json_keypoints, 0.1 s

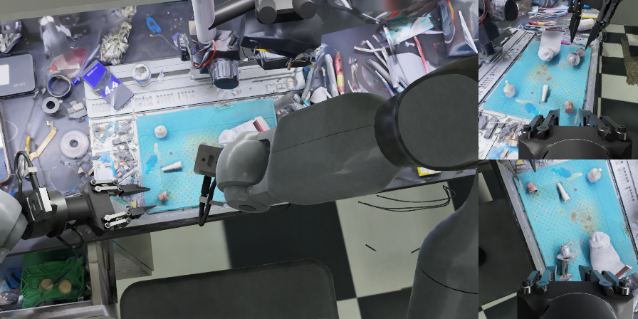R 378 -64 67, 20 1 -98, 93 -31 19, 37. L 365 107 42, 17 -77 -62, -97 -23 2, 32. Camera 115 -22 1209, 25 -3 -97, -13 -99 0
{"right": {"points": [353.9, -65.9, 185.0, 351.3, -55.4, 62.1, 404.7, -73.5, 72.8]}, "left": {"points": [344.4, 199.4, 115.8, 339.5, 101.3, 42.1, 390.4, 113.5, 41.0]}}

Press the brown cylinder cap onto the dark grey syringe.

{"right": {"points": [353.4, -66.8, 168.6, 350.8, -56.7, 45.7, 403.2, -74.5, 56.1]}, "left": {"points": [344.2, 193.5, 107.5, 340.4, 94.9, 34.6, 390.7, 107.4, 33.4]}}
